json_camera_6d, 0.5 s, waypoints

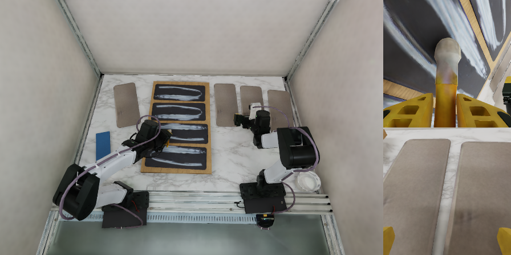R 285 -66 1094, -14 -51 85, 99 -6 12, 93. L -111 46 991, 44 -13 89, 51 -78 -37, 20. Camera 979, 1 -49 -87
{"right": {"position": [0.285, -0.066, 1.094], "rotation": [0.017, -0.856, -0.517, 0.991, -0.055, 0.124], "gripper": 0.093}, "left": {"position": [-0.111, 0.046, 0.991], "rotation": [-0.739, -0.615, 0.275, 0.510, -0.777, -0.369], "gripper": 0.020}}

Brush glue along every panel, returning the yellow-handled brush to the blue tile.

{"right": {"position": [0.285, -0.067, 1.094], "rotation": [0.017, -0.855, -0.518, 0.991, -0.055, 0.124], "gripper": 0.093}, "left": {"position": [-0.177, 0.062, 0.994], "rotation": [-0.769, -0.578, 0.273, 0.507, -0.811, -0.291], "gripper": 0.000}}
